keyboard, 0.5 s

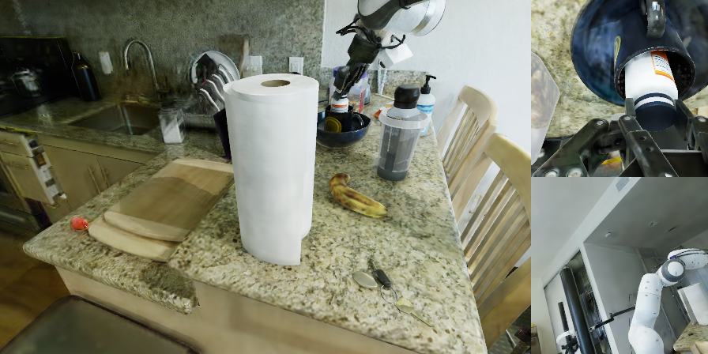R 212 250 867, -29 92 26, -67 0 -74, 39. Camera 395, -2 52 85, 100 3 0

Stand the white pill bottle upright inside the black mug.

> f25 x39
